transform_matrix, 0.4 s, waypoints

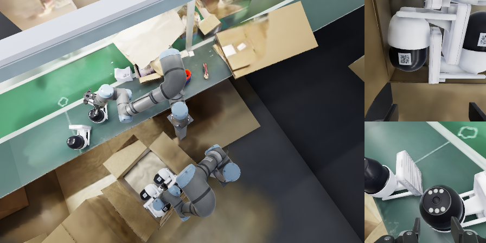R 471 -643 249, 52 -28 -81, -66 -73 -17, 43. L 407 116 -120, -33 -6 -94, 18 -98 0, 88. Camera 242 56 1419, -16 -21 -96, -78 62 0
right matrix: 0.547 -0.656 0.520 0.471 -0.619 -0.735 -0.276 -0.643 0.563 -0.171 -0.808 0.249; gripper: 0.043
left matrix: 0.925 0.183 -0.334 0.407 0.172 -0.983 -0.063 0.116 -0.340 0.000 -0.940 -0.120; gripper: 0.088

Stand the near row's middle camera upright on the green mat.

right matrix: 0.547 -0.656 0.520 0.471 -0.620 -0.735 -0.276 -0.643 0.563 -0.171 -0.809 0.250; gripper: 0.042
left matrix: 0.861 0.165 -0.480 0.378 0.126 -0.986 -0.113 0.102 -0.492 0.037 -0.870 -0.224
